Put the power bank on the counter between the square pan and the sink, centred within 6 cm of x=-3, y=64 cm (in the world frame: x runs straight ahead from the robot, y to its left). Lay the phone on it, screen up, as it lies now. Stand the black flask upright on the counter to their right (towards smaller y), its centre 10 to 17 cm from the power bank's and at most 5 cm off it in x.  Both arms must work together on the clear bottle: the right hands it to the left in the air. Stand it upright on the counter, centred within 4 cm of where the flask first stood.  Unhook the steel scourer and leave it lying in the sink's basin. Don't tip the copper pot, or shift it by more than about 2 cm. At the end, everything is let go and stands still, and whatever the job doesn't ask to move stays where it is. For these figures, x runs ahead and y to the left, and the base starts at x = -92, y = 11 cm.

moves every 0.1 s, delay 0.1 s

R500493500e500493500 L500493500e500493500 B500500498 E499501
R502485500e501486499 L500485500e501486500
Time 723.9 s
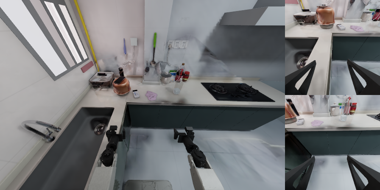C542 R578660325500537593600503498089e570646166 L454658328499535594600501501089e460647169 E500542

R502479499e501479499 L500478500e501480500
R502476499e501477499 L501476500e500477500
R502475500e501476499 L501475500e500477500
R502475500e501476500 L500475500e501476500
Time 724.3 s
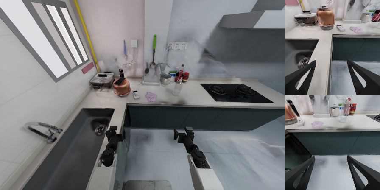C542 R574655326500537593600503499089e567642167 L450653328498535594600501501089e458642169 E500542

R502475500e501476500 L500475500e501476500
R502476499e501476499 L501475500e501477500
R502475500e501476500 L501475500e501477500
R502476500e501476500 L500475501e501477501
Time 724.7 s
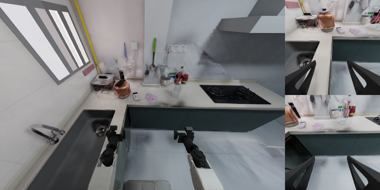C542 R575656331499537593600503500089e570642172 L451654332497535594600501503089e461643172 E500542

R502475500e501476500 L500475501e501477500
R502475499e501476499 L501475500e501477500
R501475500e501476499 L501476500e501476500
R501476500e501476500 L501476500e501476500
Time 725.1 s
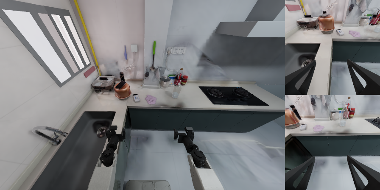C542 R572658327500537593600503499089e565645168 L448656329498535594600501501089e455645170 E500542

R502476500e501476500 L500475500e500477500
R501476499e501477499 L500475500e500477500
R502475500e501477500 L501476500e501477500
R502475500e501476500 L500476500e501477500
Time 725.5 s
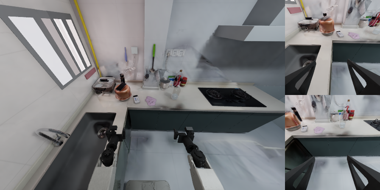C541 R575658327499537593600503500089e569645168 L451656328498535594600501502089e460645169 E500542

R502475500e501476500 L500475500e501476500
R502476499e501476499 L501475500e501476500
R502476499e501476499 L501475500e501477500
R501476500e501476500 L500476500e501477500
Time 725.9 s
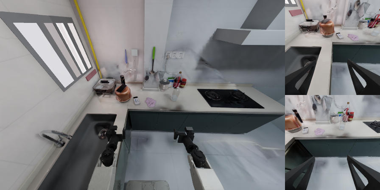C542 R577656327499537593600503500089e571643168 L453654328498535594600501502089e462643168 E500542

R501475500e501477500 L500476500e501477500
R501475500e501476500 L501475500e501476500
R501476500e501476500 L501475500e501476500
R501476500e501476500 L500475500e501476500
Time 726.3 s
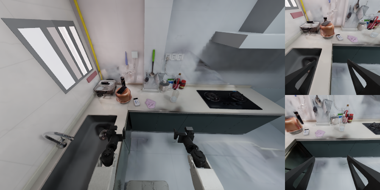C542 R575659326500537593600503499089e567645167 L451657328498535594600501501089e458646169 E500542

R501476500e500477500 L500476500e501477500
R501481500e500483500 L501482501e501483500
R501489500e501490500 L501489500e501490500
R501495500e501495500 L501494500e501495500
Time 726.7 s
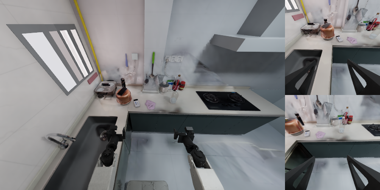C542 R576661327500537593600503499089e569648168 L452659329498535594600501502089e459649169 E500542

R502497500e501496500 L500497500e501496500
R501497500e501497500 L500497500e501497500
R501497500e501497500 L500497500e501497500
R501498500 L501497500
R501498500 L501497500
R500498500 L500497500
R500498500 L500498500
R500498500 L500498500
R500498500 L500498500
R500498500 L500498500
L500498500
R500498500 L500498500
R500498500 L500498500
R500498500
R500498500 L500498500
L500498500
R500498500 B505499500
R500498500 B510498500
B515497500
R500498500 L500498500 B518496500
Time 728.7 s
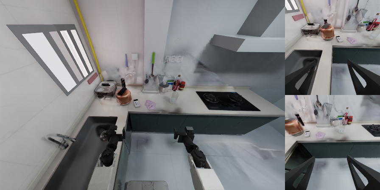C542 R575659325500537593600503499089e569647166 L452658327498535594600501502089e459647168 E500542

R500497500 L500498500 B519495500
R500498500 L500498500 B519495499
L500498500 B519495499
R500498500 L500498500 B519495499
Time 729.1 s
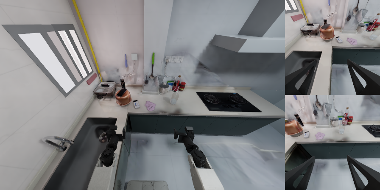C541 R574657327499537593600503500089e568644168 L451655328498535594600501502089e459645169 E500542

R500498500 L500498500 B519495500
R500498500 L500498500 B519495500
R500498500 L500498500 B520495500
L500498500 B520495499
